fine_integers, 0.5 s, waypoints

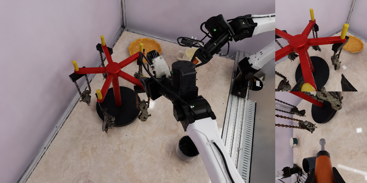R 265 -200 218, 45 65 -61, 1 -69 -72, 24. L 384 4 330, 79 -46 -40, -51 -86 -2, 55. Camera 242 413 885, 23 -50 -83, -91 -41 0
26546,-20026,21755,-22801,2181,-5484,2385,38425,419,33016,23334,-6604,15282,5507

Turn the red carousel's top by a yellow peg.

26533,-20013,21764,-22796,2167,-5478,0,38078,-2904,33203,24255,-4648,16002,5442
